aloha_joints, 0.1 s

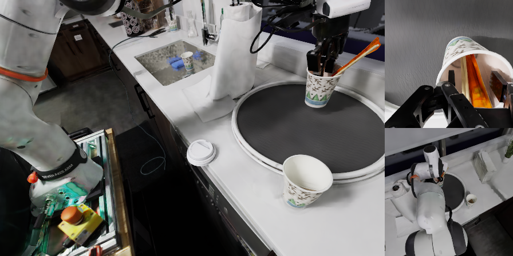R joints -2 45 -15 -63 6 117 64, 779 -172 165, 12 -11 -99, 97 21 9, 50. Camera 282 -495 476, 19 71 -68, 91 -39 -16
[-0.030, 0.794, -0.264, -1.107, 0.108, 2.041, 1.110, 0.56]

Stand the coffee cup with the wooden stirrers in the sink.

[0.039, 0.538, -0.282, -1.528, 0.072, 2.210, 1.073, 0.57]
